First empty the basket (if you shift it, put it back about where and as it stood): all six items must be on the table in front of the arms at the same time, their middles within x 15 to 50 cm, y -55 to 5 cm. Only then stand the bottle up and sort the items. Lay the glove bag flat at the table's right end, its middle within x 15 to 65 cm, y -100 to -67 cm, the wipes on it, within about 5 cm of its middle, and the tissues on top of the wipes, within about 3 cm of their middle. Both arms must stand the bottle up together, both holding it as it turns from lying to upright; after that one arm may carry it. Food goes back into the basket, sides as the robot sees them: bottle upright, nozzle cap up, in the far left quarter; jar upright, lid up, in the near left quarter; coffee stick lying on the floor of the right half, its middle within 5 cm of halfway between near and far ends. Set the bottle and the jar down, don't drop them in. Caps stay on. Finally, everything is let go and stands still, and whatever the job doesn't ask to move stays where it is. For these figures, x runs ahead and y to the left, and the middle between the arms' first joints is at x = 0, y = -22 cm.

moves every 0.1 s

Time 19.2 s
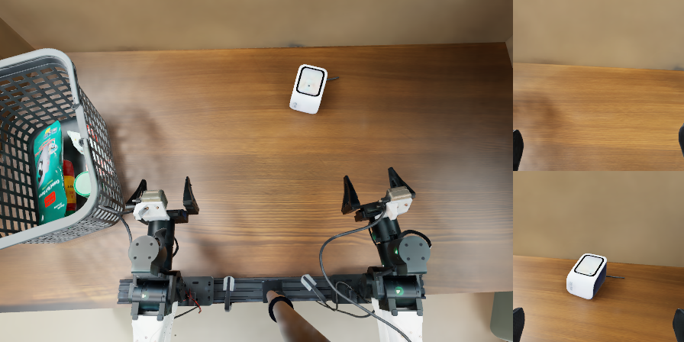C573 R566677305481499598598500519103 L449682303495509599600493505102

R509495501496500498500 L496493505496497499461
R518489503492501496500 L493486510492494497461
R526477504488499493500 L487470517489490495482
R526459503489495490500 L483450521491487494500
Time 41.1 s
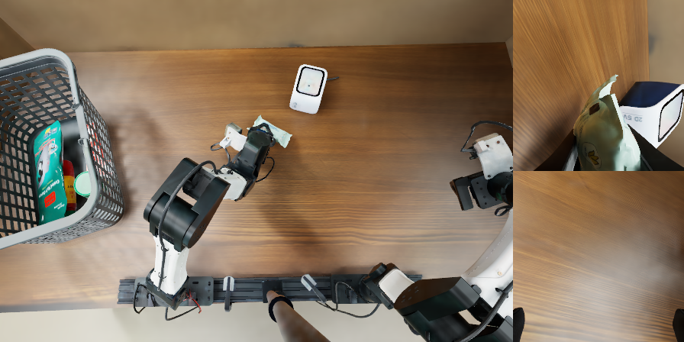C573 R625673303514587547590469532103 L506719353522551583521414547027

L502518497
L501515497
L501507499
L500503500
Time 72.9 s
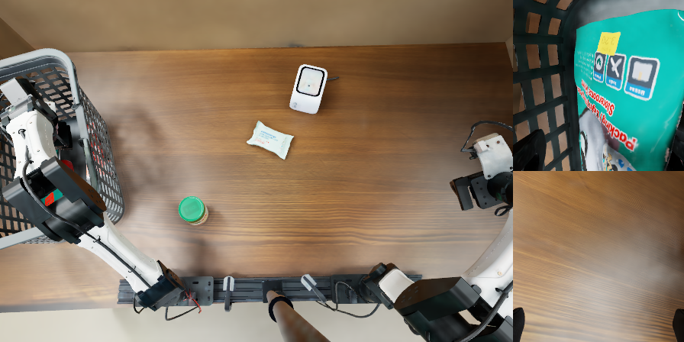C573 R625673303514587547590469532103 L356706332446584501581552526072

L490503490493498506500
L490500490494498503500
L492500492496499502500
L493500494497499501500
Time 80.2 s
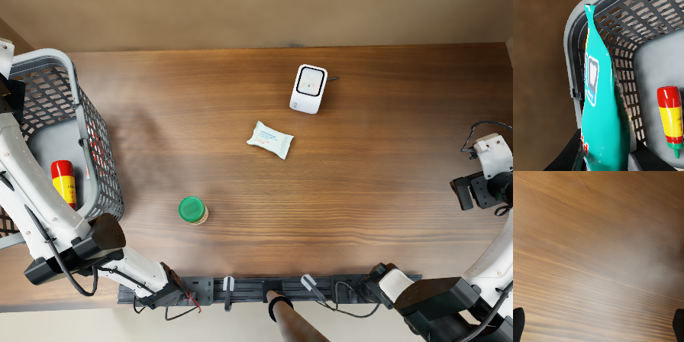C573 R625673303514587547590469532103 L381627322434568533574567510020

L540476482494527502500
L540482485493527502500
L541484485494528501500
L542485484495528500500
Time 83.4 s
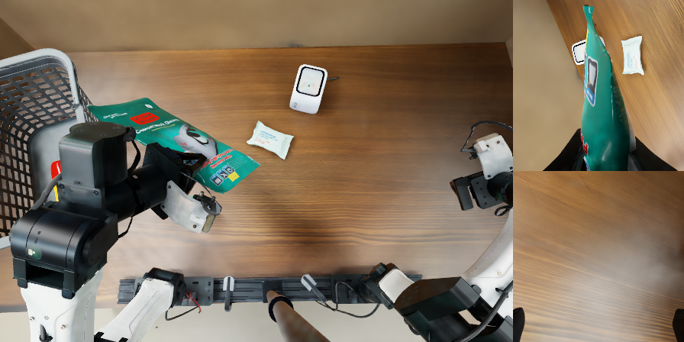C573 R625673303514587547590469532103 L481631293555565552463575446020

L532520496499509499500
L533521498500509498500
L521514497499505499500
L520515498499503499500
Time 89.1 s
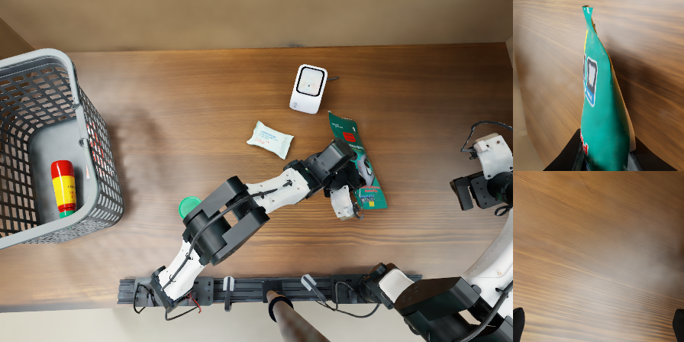C573 R625673303514587547590469532103 L572713307579561503440579488020

L502502497497501499500
L501501497497501499500
L501501497
L501501497
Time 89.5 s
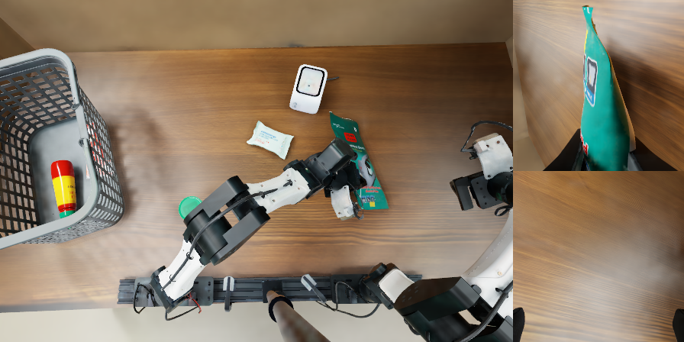C573 R625673303514587547590469532103 L573713307580560502441580489020

L500502498
L499502499
L499502499
L499502499
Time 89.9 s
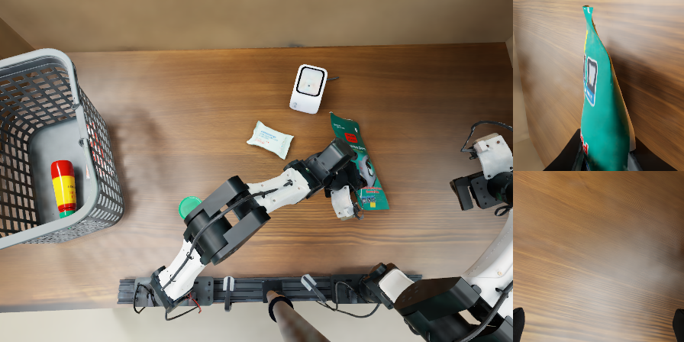C573 R625673303514587547590469532103 L573713306580559501441580488020

L499502499
L499502500
L499502500
L499502500
L499502500
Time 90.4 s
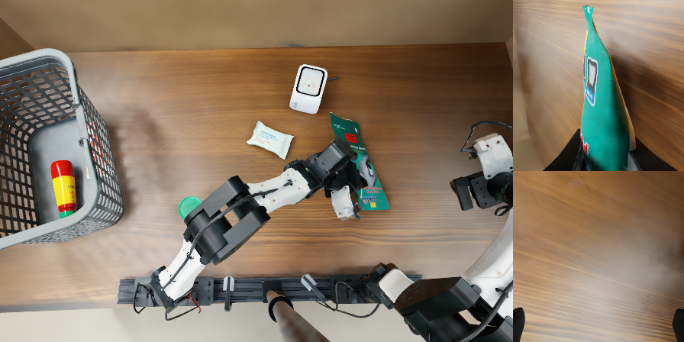C573 R625673303514587547590469532103 L573713306581559501441580488020

L499502500499499501540
L499502500500499501540
L499498503503500500540
L500492504505500499525
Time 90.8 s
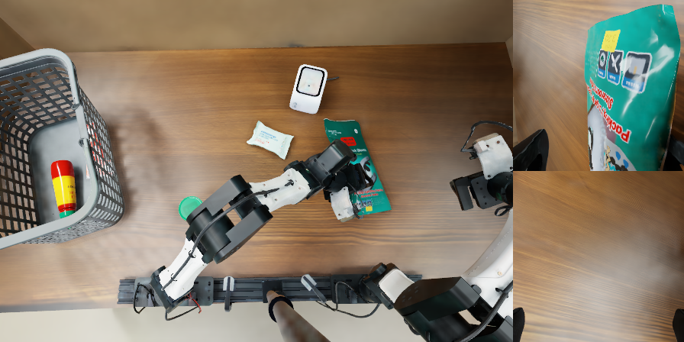C573 R625673303514587547590469532103 L573716305580560499440578483075

L500492504505500499514
L500492504505500499500
L500492504505500499500
L500492504505500499500
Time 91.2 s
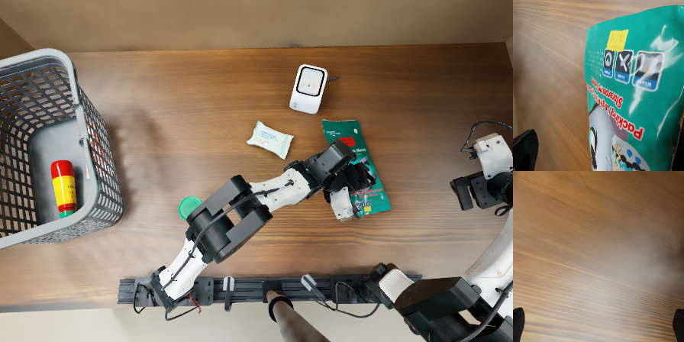C573 R625673303514587547590469532103 L573716305580561499440578485083

L500493503504500499500
L490497503502498503500
L479502503501495507500
L470505504500493511500
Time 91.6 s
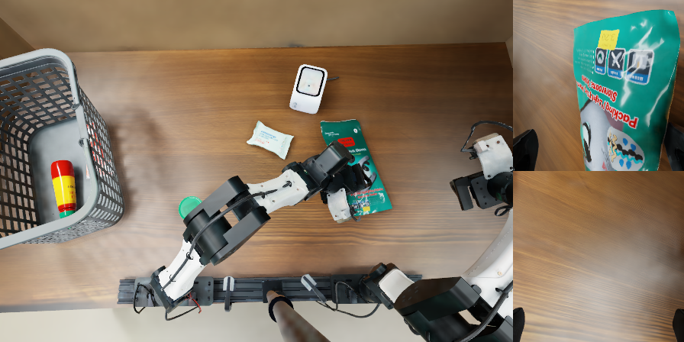C573 R625673303514587547590469532103 L569717305576565501436575485083

L465507506500491512500
L463493508500487510500
L461479510500482509500
L460461512499476505507
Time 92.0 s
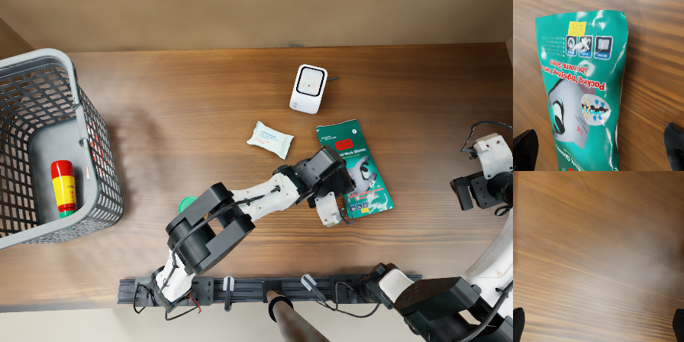C573 R625673303514587547590469532103 L558715303567574509429567478084

L460450513499472502507
L453455511497470502500
L448464510495469502500
L448475510493470503500
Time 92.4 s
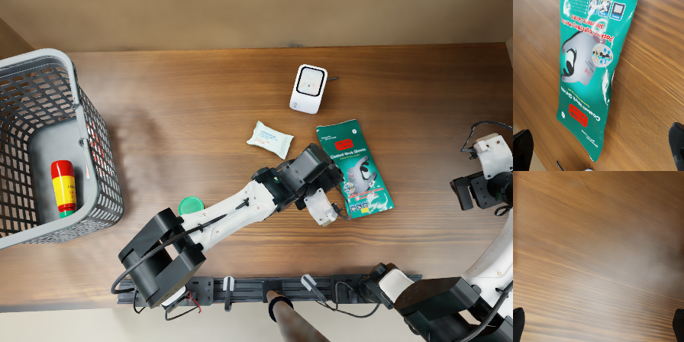C573 R625673303514587547590469532103 L546700304563574523435566463089

L451481509493472503500
L458485508494476502500
L459485507494477502500
L458485506494477502500
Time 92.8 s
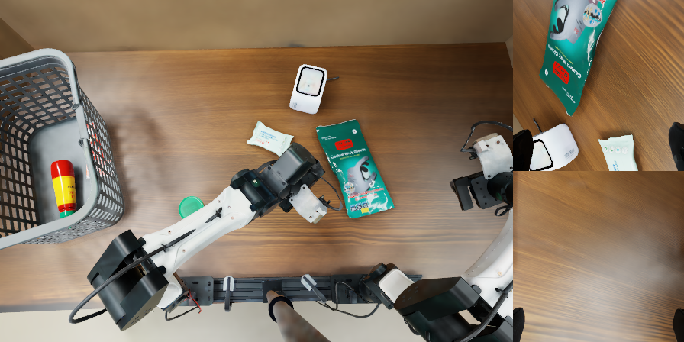C573 R625673303514587547590469532103 L533692304554578533443562446089

L460485506495478501500
L460484506495478501500
L458484505494477502500
L461485506495478501500
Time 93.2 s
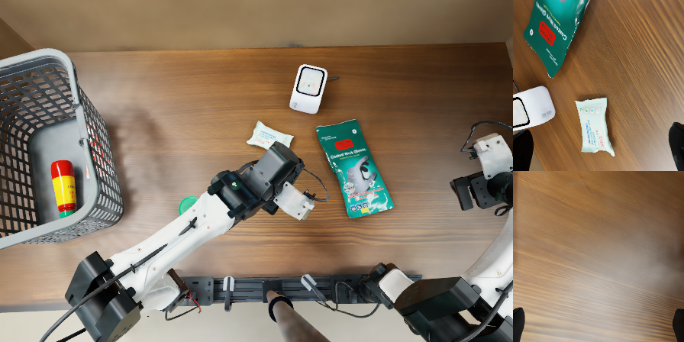C573 R625673303514587547590469532103 L519686304543582539455556431089

L462479508496478500500
L461476508497478500500
L465474508498479499500
L466470510499478498500
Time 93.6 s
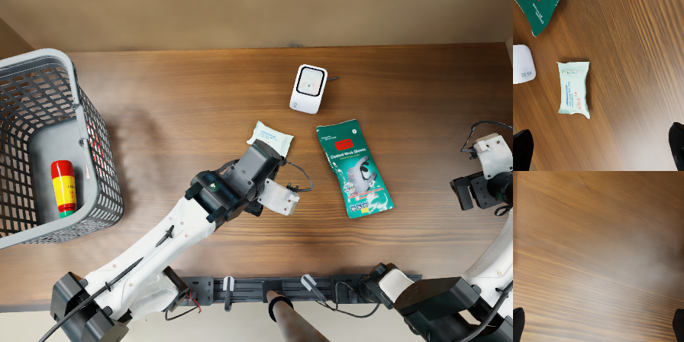C573 R625673303514587547590469532103 L506682303532585541467551421089

L464470509498478499500
L465471509498479499500
L465471509499478499500
L463471508499478499500
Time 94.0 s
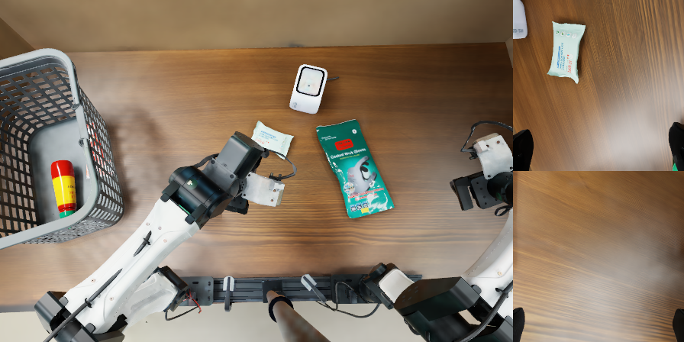C573 R625673303514587547590469532103 L495675303522588542482546413089

L465472507499479499500
L464471507499479499500
L463472506499479500500
L464473506499479500500
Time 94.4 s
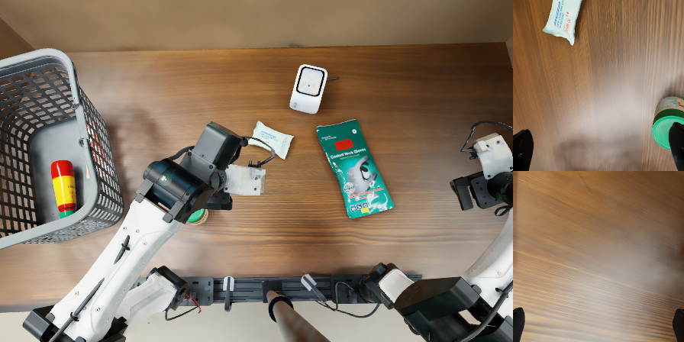C573 R625673303514587547590469532103 L483668303512590542498543410089

L464473506500479500500
L461473506499479500500
L463476506499480500500
L462478506499480500500
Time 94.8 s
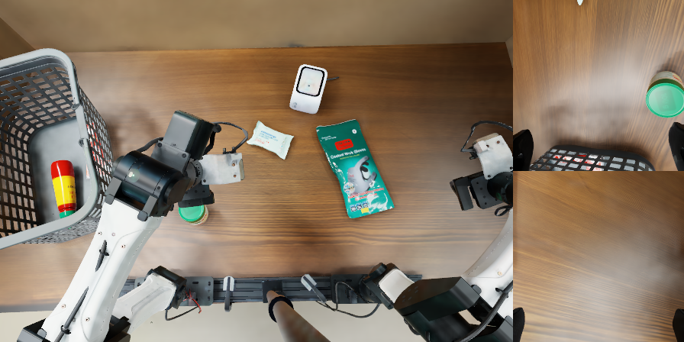C573 R625673303514587547590469532103 L471660303503591542515541410089

L461481505497480501500
L462483505497481501500
L461484506496481501500
L459486505496480500500
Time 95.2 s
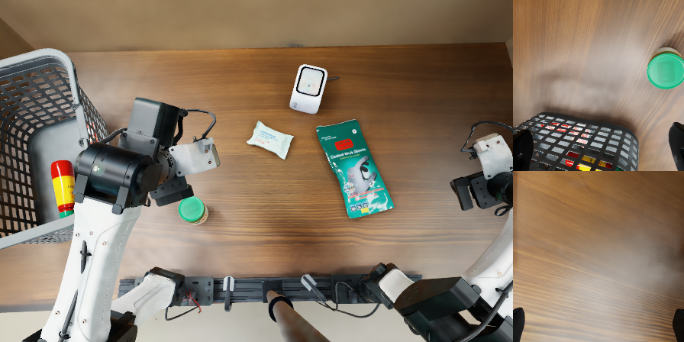C573 R625673303514587547590469532103 L458655302494592538532538413089

L460486506496481500500
L460488505497482499500
L459489505498482499500
L459491504498483499500
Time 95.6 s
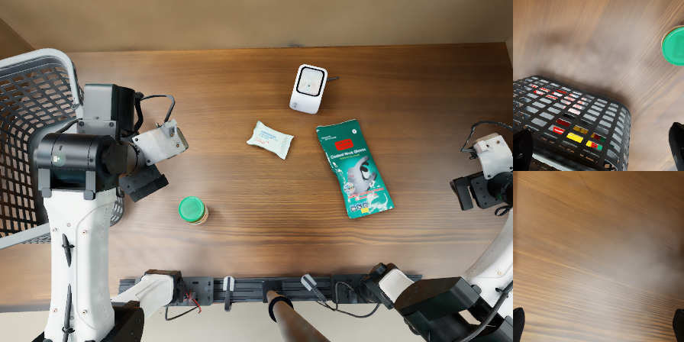C573 R625673303514587547590469532103 L445651303487593534548536420089

L460492504499484498500
L459494504499485498500
L458495503500485498500
L472497503500490498500
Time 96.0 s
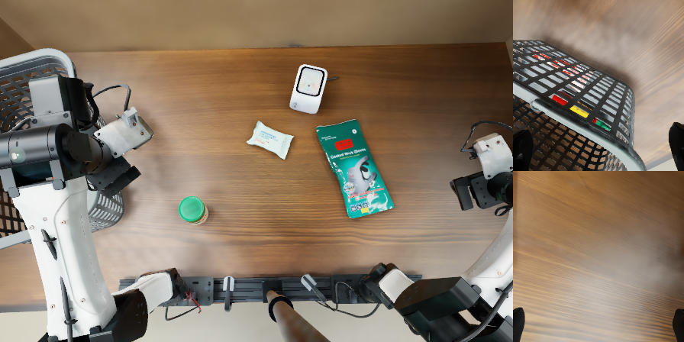C573 R625673303514587547590469532103 L430648303480593531564537433089

L472498504499491497500
L467498505500489497500
L458499504499486497500
L469501504499490497500
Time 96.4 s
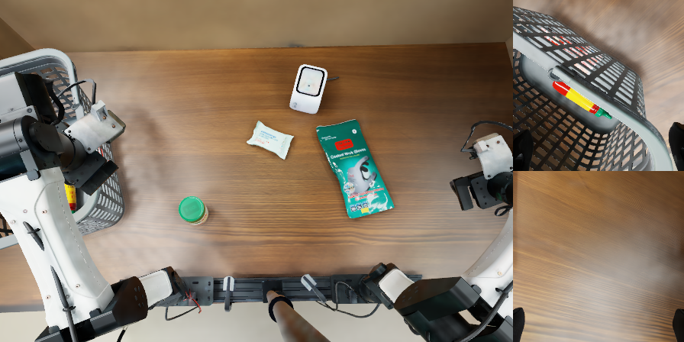C573 R625673303514587547590469532103 L418647303477593529573536442089

L469501504499490497500
L465501504500489497500
L457501504500486497500
L467502504500490497500
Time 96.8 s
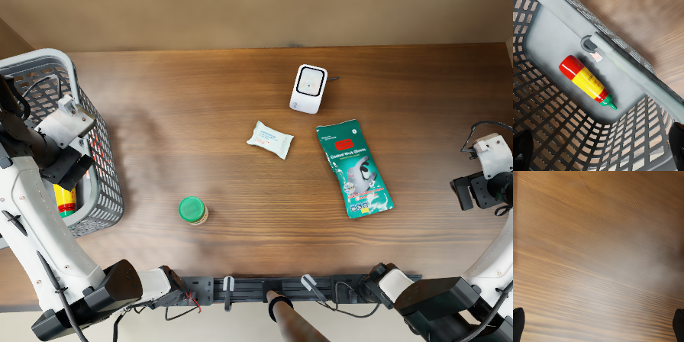C573 R625673303514587547590469532103 L408647303474593526580536451089

L467505504500489496500
L464507504500487496500
L457509504500484495500
L470509504499488495500
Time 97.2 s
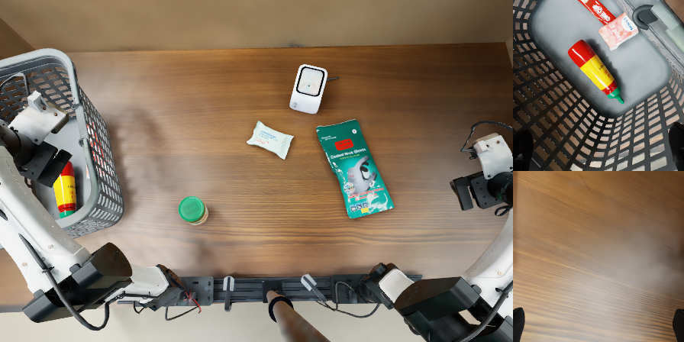C573 R625673303514587547590469532103 L395649303473594522586534463089

L471513504499487494500
L469517504499485493500
L465521503499483493500
L467530503497482490500
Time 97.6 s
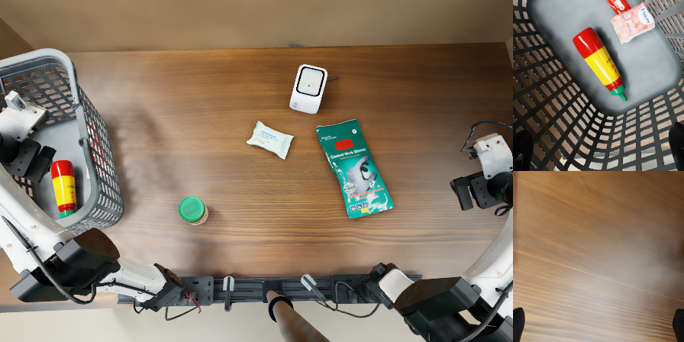C573 R625673303514587547590469532103 L386654304475595516592529474089

L470533504497481489500
L473531504498482490500
L478536503496483489500
L481539503496483488500
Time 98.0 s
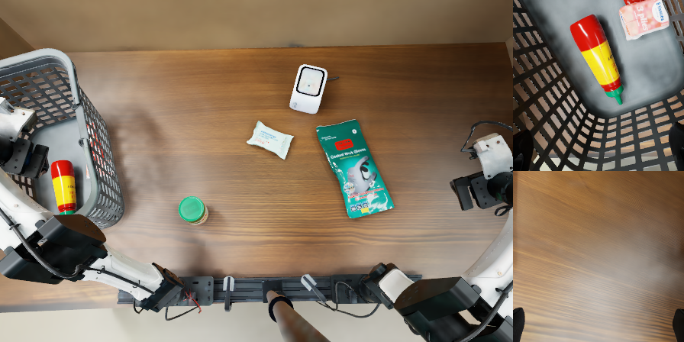C573 R625673303514587547590469532103 L378664304482598508597519488089

L483538503496484488500
L486542503496484489500
L488543503496484490500
L490547503496484490500
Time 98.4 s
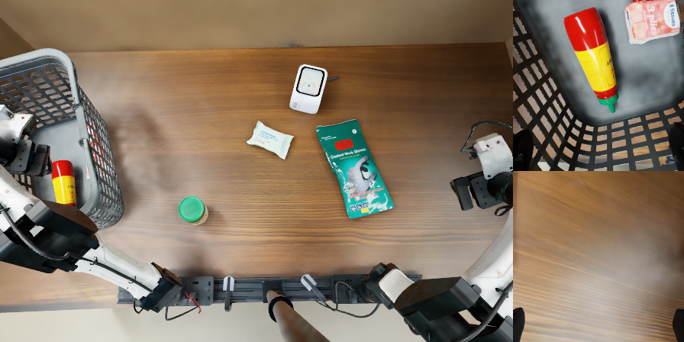C573 R625673303514587547590469532103 L374675306489599502599511500089

L491554502496484489500
L491555501497484490500
L493549499498485491500
L495541498498487493500
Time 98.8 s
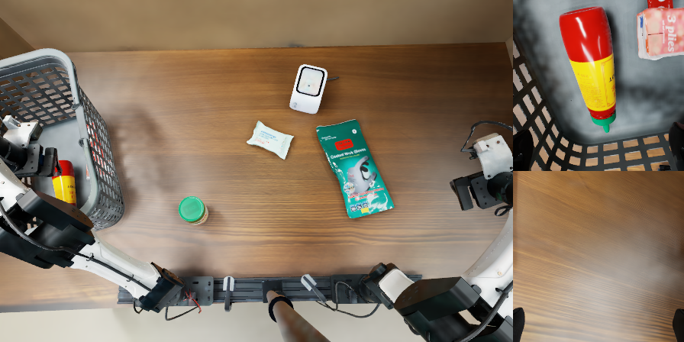C573 R625673303514587547590469532103 L372687307494600500599506511089

L497531498498489494500
L498528498498491494500
L497528498499492494500
L497528498498492494500
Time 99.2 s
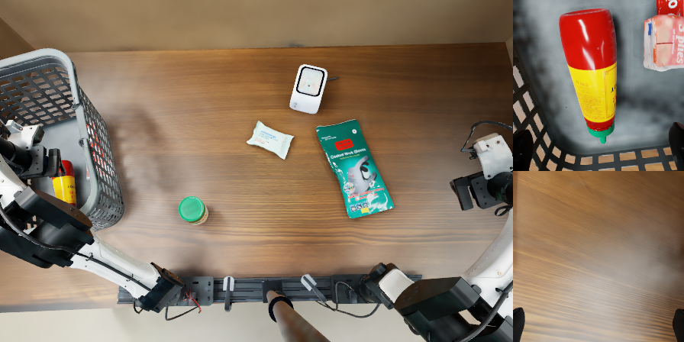C573 R625673303514587547590469532103 L371692307495600500598505517089

L497527497498493494500
L497526498498493494500
L498524497498493494500
L498524497498494495500
